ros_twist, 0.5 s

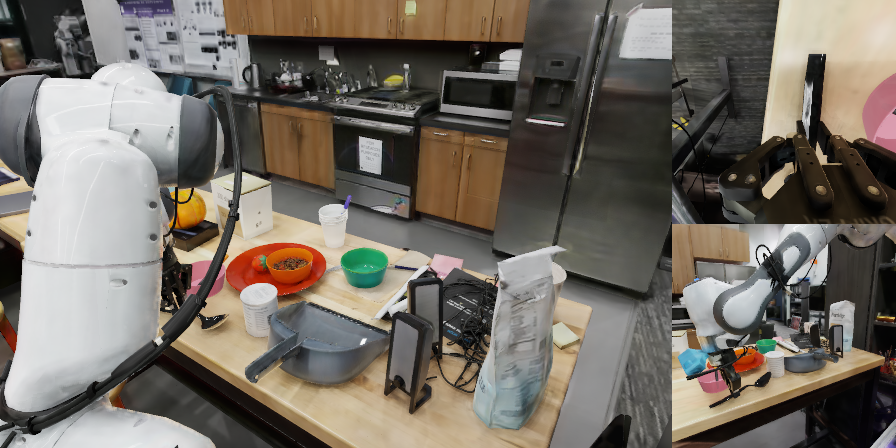R 425 374 18, 1 -19 -98, 100 1 1, 20. Camera -122 -336 623, 79 43 -44, 46 -89 -3

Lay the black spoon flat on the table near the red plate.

twist: {linear: {x: 0.002, y: 0.002, z: 0.003}, angular: {x: 0.00, y: -0.01, z: 0.00}}
gripper: {position: 0.040}
